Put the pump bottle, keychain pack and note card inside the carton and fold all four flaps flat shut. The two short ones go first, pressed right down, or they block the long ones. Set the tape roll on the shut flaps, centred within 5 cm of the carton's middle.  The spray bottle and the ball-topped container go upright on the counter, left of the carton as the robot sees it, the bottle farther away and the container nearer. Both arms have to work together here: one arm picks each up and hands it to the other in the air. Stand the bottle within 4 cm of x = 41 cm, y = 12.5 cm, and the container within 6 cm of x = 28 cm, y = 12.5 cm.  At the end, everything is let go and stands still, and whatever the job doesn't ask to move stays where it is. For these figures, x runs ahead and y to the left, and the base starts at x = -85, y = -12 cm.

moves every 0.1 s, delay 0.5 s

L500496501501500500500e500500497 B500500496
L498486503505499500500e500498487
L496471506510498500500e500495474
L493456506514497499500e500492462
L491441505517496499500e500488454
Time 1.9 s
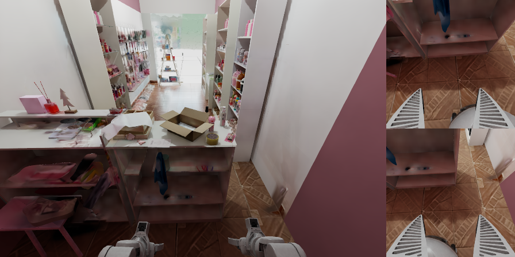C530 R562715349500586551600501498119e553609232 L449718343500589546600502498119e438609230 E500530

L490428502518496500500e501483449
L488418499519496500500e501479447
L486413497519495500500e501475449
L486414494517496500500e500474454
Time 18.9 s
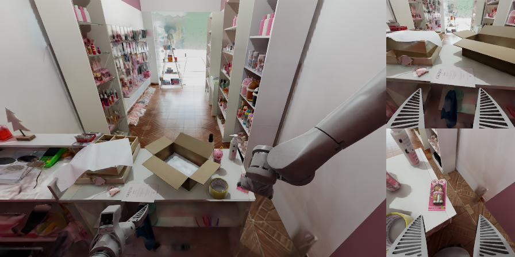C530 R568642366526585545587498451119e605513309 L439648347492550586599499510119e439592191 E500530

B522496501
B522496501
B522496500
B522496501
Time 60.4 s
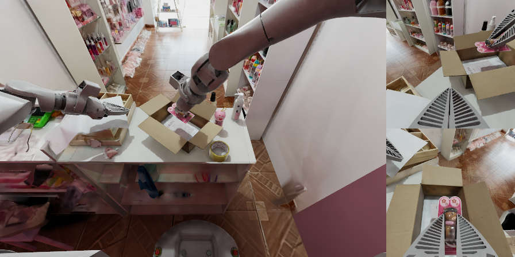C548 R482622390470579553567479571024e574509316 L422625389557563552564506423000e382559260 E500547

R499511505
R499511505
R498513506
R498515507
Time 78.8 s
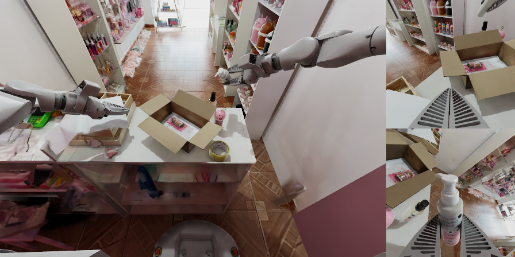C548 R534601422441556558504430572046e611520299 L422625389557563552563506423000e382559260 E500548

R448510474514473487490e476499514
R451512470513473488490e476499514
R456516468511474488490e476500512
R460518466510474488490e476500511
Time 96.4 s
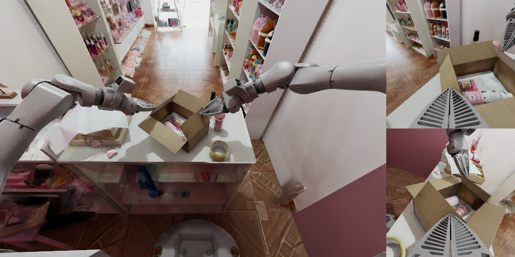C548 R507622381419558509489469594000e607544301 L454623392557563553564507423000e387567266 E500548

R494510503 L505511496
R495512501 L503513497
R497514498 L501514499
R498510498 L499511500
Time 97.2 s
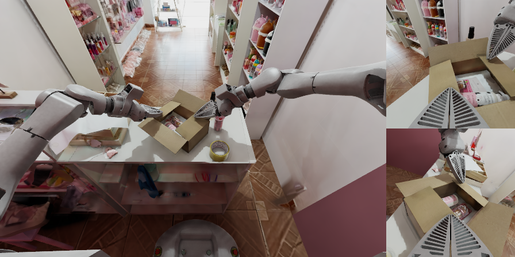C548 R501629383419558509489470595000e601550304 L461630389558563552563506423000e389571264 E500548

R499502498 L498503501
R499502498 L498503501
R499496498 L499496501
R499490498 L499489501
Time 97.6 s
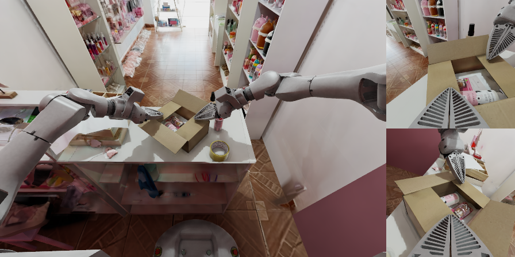C548 R501631383419558509489470595000e600551304 L461632389558563552563506423000e389572264 E500548

R500485500 L499484501
R501484501 L500483500
R501488500 L501486499
R502488499500500500540 L501487499500500500540
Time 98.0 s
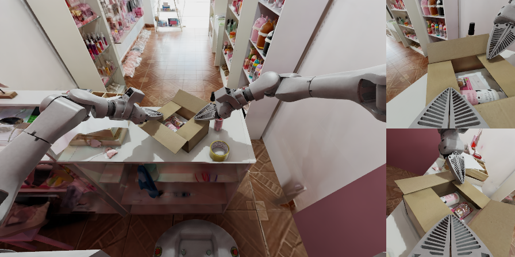C548 R501632383419557509489470595000e600551304 L461633389558563552563506423000e389572264 E500548

R502487499499500500540 L501485499500500500540
R502488500499500500540 L501486499500500499540
R501494499500500500540 L501492499500500499540
R500498499500500500531 L502498498500501500539
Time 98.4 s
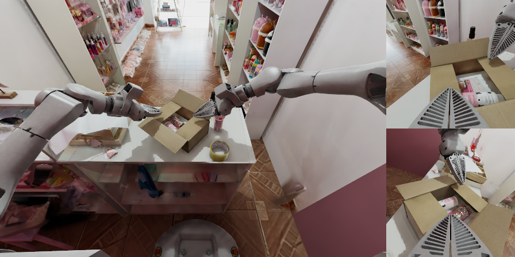C548 R500626383418557509489469595000e602548304 L460628390557563553564506423000e388571264 E500548

R501501499499500500515 L502500498500501500522
R502502500 L502500498500500500507
L501499499
R500501498 Le498496501
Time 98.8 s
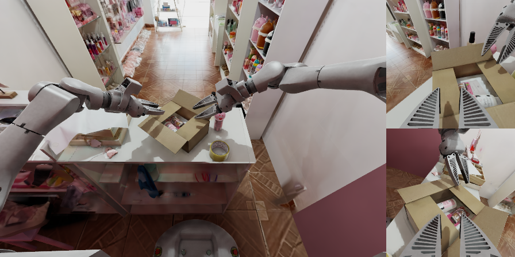C548 R500622383418557509489469595052e603546304 L460623390557563553564507424052e388570265 E500548

R500501498
hold
hold
hold
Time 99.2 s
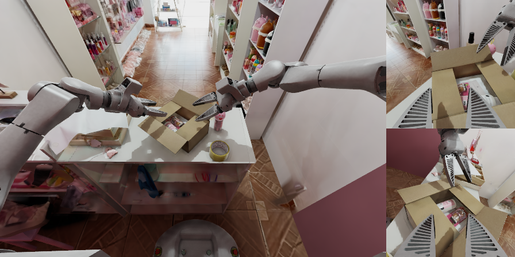C548 R501621383418557509489470595074e603546304 L460623389557563553564507423080e388570264 E500548

hold
hold
hold
hold
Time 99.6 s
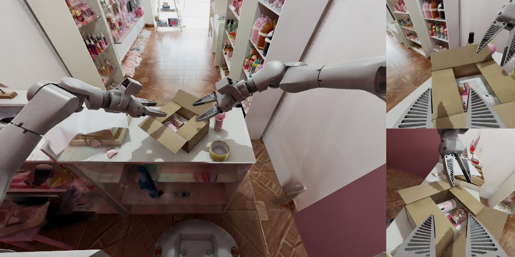C548 R501621383418557509489470595074e603546304 L460623389557563553564507423081e387569264 E500548

R509498499499503503500e508500494
R533492497496509512500e525504479
R564482500494518521500e541507460
R590475505495525525500e547508446
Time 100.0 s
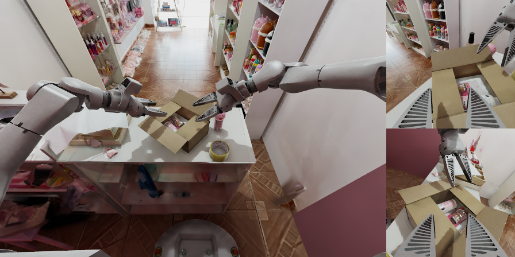C548 R501622383418557508489470595074e604546303 L460623389557563553564507424081e387569264 E500548

R596474507498526523500e541506445
R573481506500519515500e526503459
R534492502500509506500e511501481
R508498499
hold
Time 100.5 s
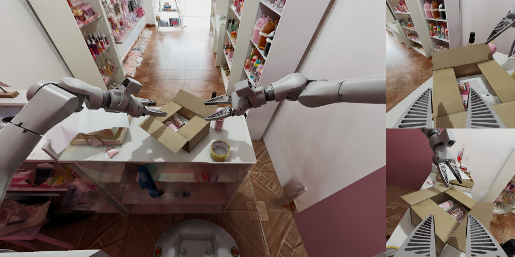C547 R519614384410540519510476597074e615545296 L462620392557563553564507424081e389566267 E500548

R499498501
R499499501
R500499501
R500499501
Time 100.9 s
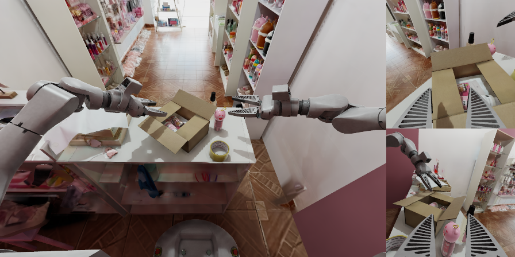C548 R541611383411525539535481592074e623549280 L460623389557563553564507423081e387569264 E500548

hold
hold
R502525502495506502500e498508501
R511576503484518504500e493522500
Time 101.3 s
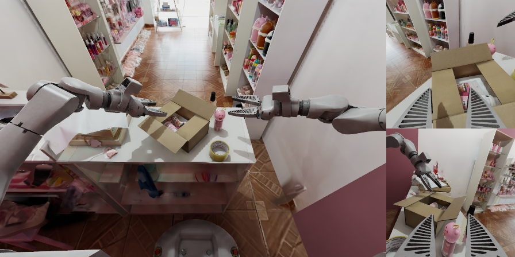C548 R541611383411524539535482592074e623549280 L460623389557563553564507423081e387569264 E500548

R516595497481521504500e492527499
R508560491489510501500e495517499
R500517496497502500500
hold
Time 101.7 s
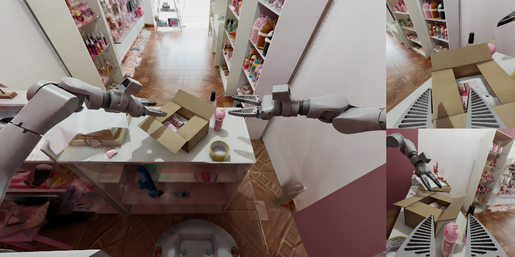C548 R541612384412524540537482591074e622550280 L460623389557563553564507424081e387569264 E500548

hold
R500498501
R500498501
hold
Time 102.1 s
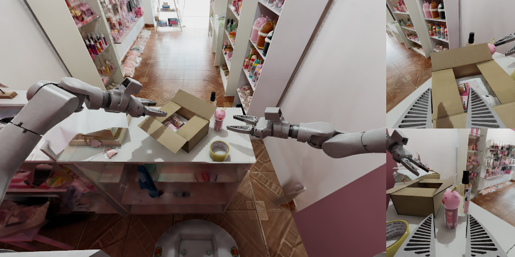C548 R545637384420530552554500584074e621556279 L460623389557563553564507423081e387569264 E500548

hold
hold
R496503503
R492507505
R490512506
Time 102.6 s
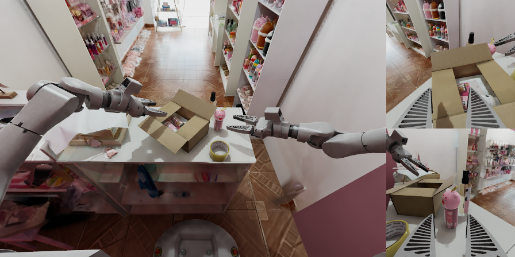C548 R545637384420529552554500584074e620556280 L460623389557563553564507423081e387569264 E500548

R490512505
R489512504
R490511505
R489511505
R489511504
R489511504
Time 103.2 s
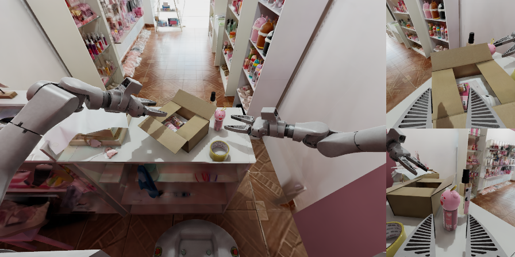C548 R542639386420529552554499584074e618558282 L460623389557563553564507423081e387569264 E500548

R490511505
R493508502
R492508501
R490508503
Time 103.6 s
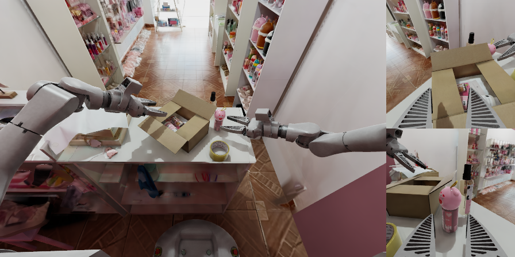C548 R538643389420530552554499584074e615562284 L460623389557563553564507423081e387569264 E500548

R488510504
R488511504
R491510502
R493508500
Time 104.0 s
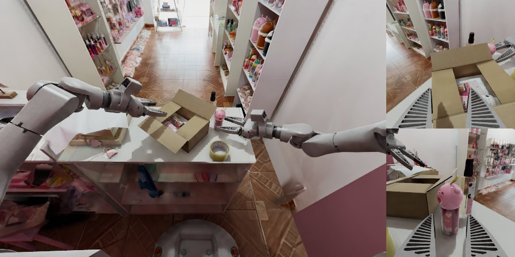C548 R535646391420529552555499584074e612565286 L460623389557563553564507423081e387569264 E500548

R495507500
R495505500
R496505500
R498503500500500501491
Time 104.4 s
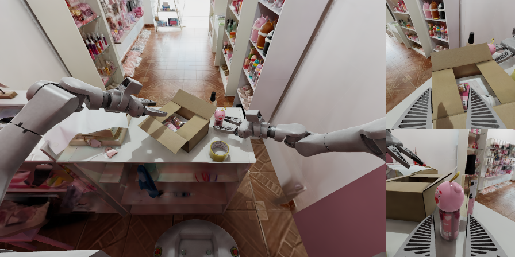C548 R531648393420529553555499584074e608568287 L460623389557563553564507423081e387569264 E500548

R500503499500500501491
R500503497500500500483
R499501498500500500483
R499501498500499500483
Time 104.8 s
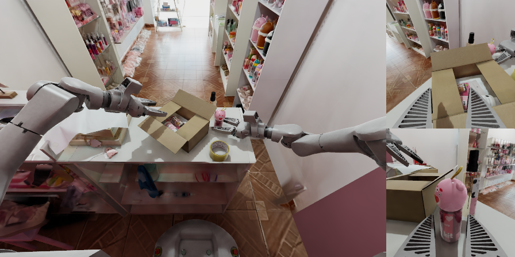C548 R529650394420529552554499584074e606570288 L460623389557563553564507423081e387569264 E500548

R500500499500499500483
R500500499500500500491
R500500499500500500483
R500500499500500500491
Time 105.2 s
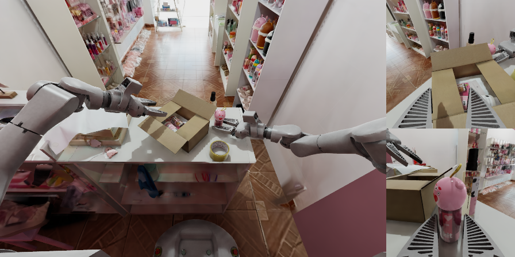C548 R529651394420529553555500584054e605572288 L460623389557563553564507423081e387569264 E500548

R500500500500500500491
R503495500500500500491
R506490501
R509487504
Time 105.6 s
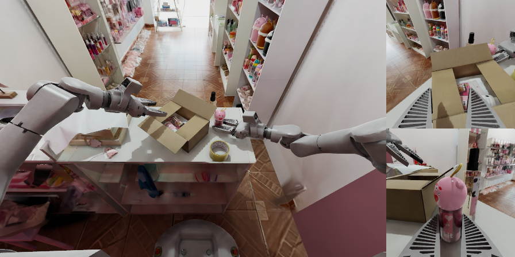C548 R529651394420529552555500584048e605571288 L460623389557563553564507423081e387569264 E500548

R510487504
R509488502
R508487502
R508487503
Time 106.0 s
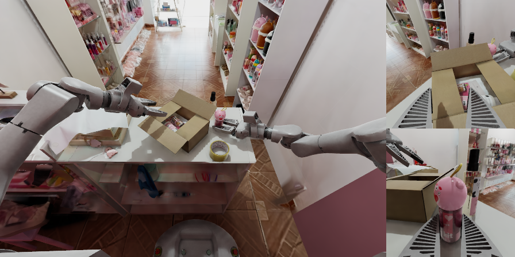C548 R529650394420529552554500584048e606571288 L460623389557563553564507423081e387569264 E500548

R508487503
R505492501
R502491500
R500489499
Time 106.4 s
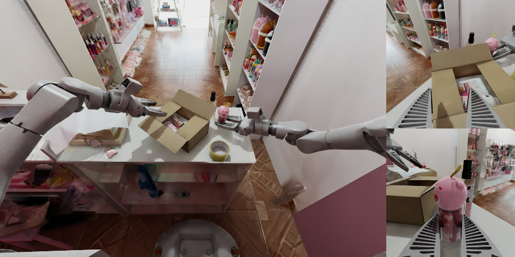C548 R533645395420528553555500584048e609567288 L460623389557563553564507423081e387569264 E500548

R501485502
R501484502
R501483502
R501483502
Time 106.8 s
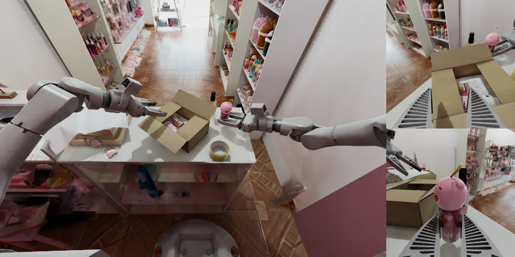C548 R535640396420528552555500584048e612563288 L460623389557563553564507423081e387569264 E500548

R502485502
R501486501
R501486501
R501484502
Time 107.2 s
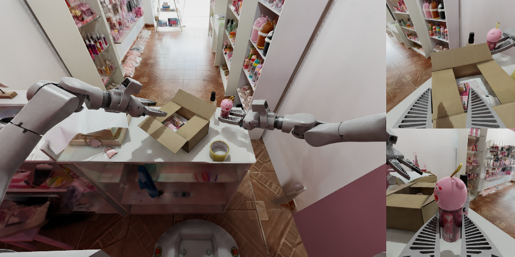C548 R535635395420529552554500584048e614558287 L460623389557563553564507423081e387569264 E500548

R501484502
R501484501
R501484501
R501486502
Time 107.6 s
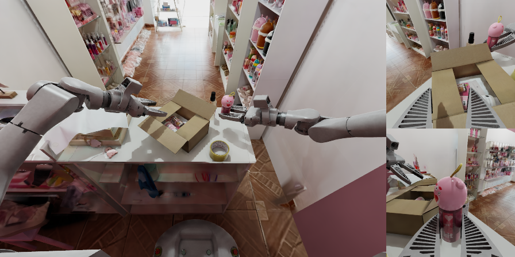C548 R535629395420529552554500584048e617553286 L460623389557563553564507423081e387569264 E500548

R501486502
R501485501
R501484501
R501484501
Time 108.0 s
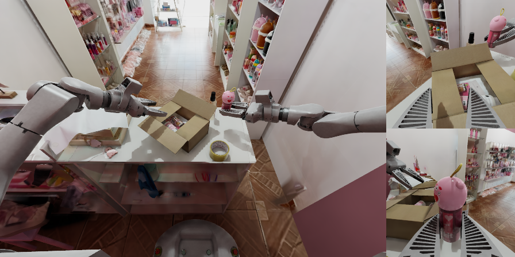C548 R535623395420529552554500584048e619549285 L460623389557563553564507423081e387569264 E500548

R500484501
R500484501
R501486501
R501492501
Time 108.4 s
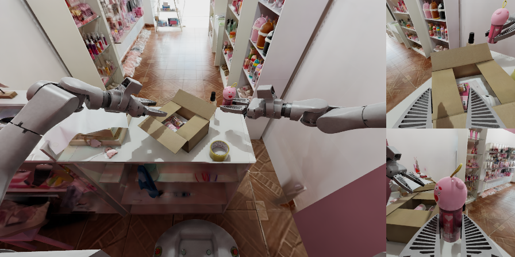C548 R535618395420529552554500584048e621546284 L460623389557563553564507423081e387569264 E500548

R501497501
hold
hold
hold
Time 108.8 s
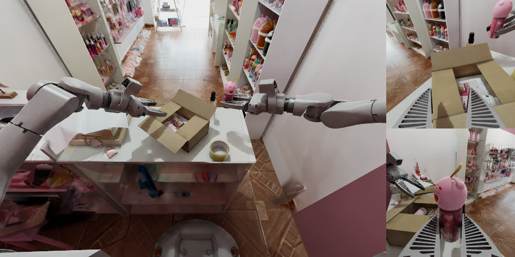C548 R535612395420529552554500584048e622543283 L460623389557563553564507423081e387569264 E500548

L509491502500502498500e501498505
L530468506501505495500e503494517
L555439508502509491500e506488531
L570417505502512490500e508481540
L571410498503513491500e509476541
L559418493503512493500e507475535
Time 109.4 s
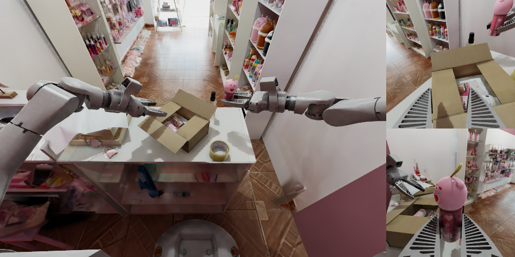C548 R535610396420529552555500584048e623542282 L461622389557563553564507423081e387568266 E500548

L538445493503509496500e505482523
L516473497502504498500e503491510
L506492498
L502499498
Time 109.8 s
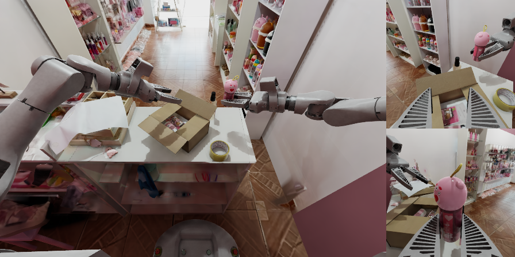C548 R535611396420529552555500584048e623541282 L482601390570556545554500416081e390564276 E500548

hold
L502499499
L502500499
hold
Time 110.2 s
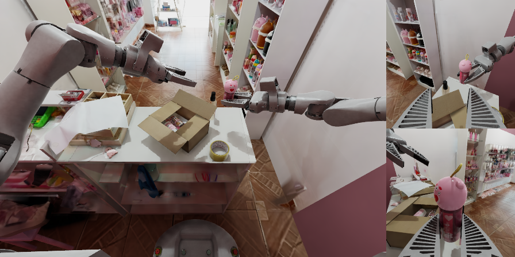C548 R535611396420529552555500584048e623541282 L495583388577551539545500411081e391558284 E500548

hold
R478496502500498500490e495496510
R432487503500495501490e482488530
R396480499500493501490e471481544
R408483492500492500490e472482538
R453492492500495499490e485490519
R487498498
hold
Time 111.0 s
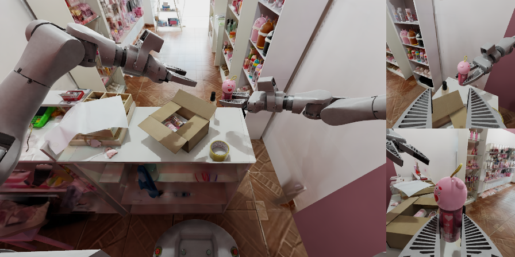C548 R530610396419529551554500584048e621540285 L495582388577550539545500411081e391558284 E500548

hold
hold
hold
hold
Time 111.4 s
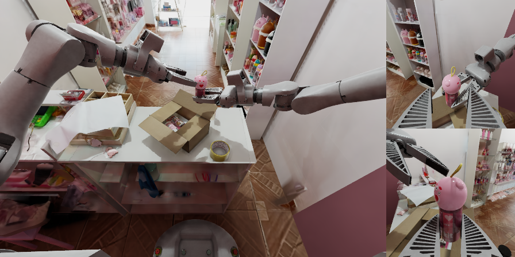C548 R503606395416529545548500588048e614535296 L495582388577550539545500411081e391558284 E500548

L504503502
L509506505
L510505507
L508503509
L507503509
L506503509
L504502508
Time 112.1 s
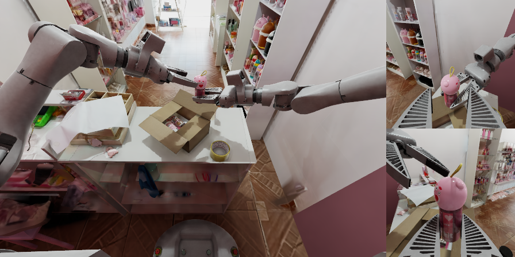C547 R504603397416529545547500588048e615533299 L500582390577551538545498411081e394556287 E500548

L503501507
L503501507
L503502507
L502501507
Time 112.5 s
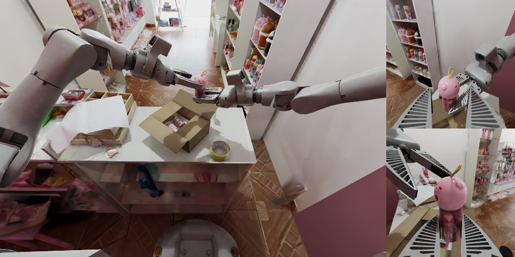C547 R504603397416529545547500588048e615533299 L503584392577551538545498411081e397557289 E500548

L502501506
L502501506
L501501506
L500500506
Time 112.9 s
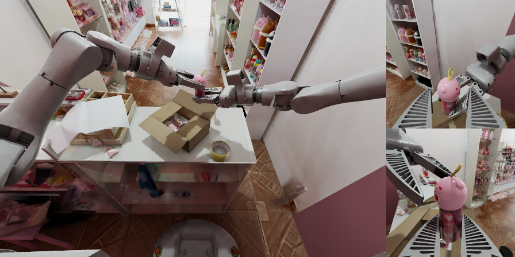C547 R504603397416529545547500588048e615533299 L505585393578551538545498411081e398558291 E500548

L500500506
L500500505
L500500505
L500500505
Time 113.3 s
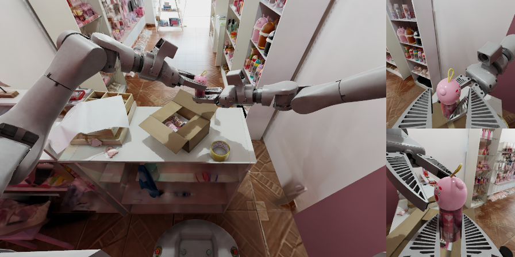C547 R504603397416529545547500588048e615533299 L507586394578550538545498411081e399559292 E500548

L500500505
L500500505
L499500505
L499500506
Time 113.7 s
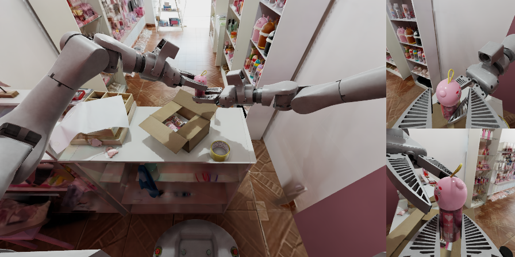C547 R504603397416529545547500588048e615533299 L508587394578550538545498411081e400559292 E500548

L499500506
L500499505
L500499505
L499500505
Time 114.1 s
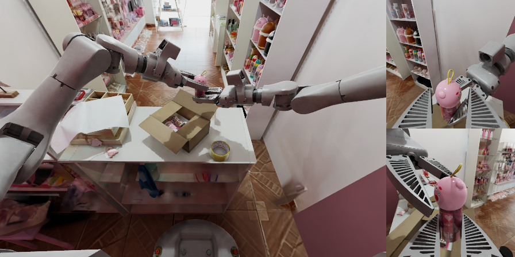C547 R504603397416529545547500588048e615533299 L509588394578550538545498411081e400559293 E500548

L499501505
L499500505
L498499504501499501491
L497498504501499501491
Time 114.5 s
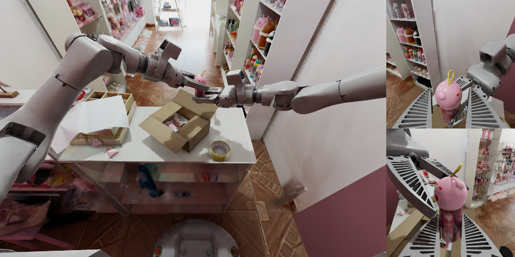C547 R504603397416529545547500588048e615533299 L510588395578550538545499411081e401559293 E500548

L497499503501500501483
L498499503501500500483
L498499502500500500483
L498500501500500500483
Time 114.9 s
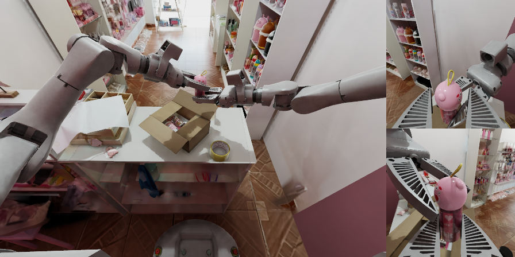C547 R504603397416529545547500588048e615533299 L510589395577550538545498411079e401559294 E500548

L499500501500500500491
L499500501500500500491
L499500500500500500491
hold
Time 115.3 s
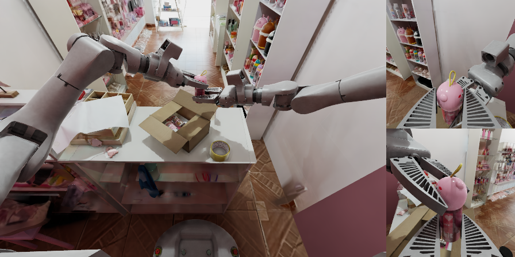C547 R504603397416529545547500588048e615533299 L510588396577550539545499411059e402559294 E500548

hold
hold
R500500500500500500519
R500500500500500500519
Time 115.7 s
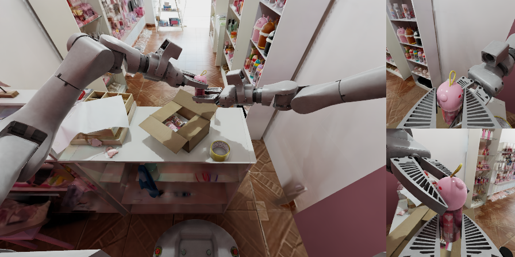C547 R504603397416529545547500588048e615533299 L510588396577550538545499411059e401559294 E500548

R500500500500500500515
hold
hold
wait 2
R506500497
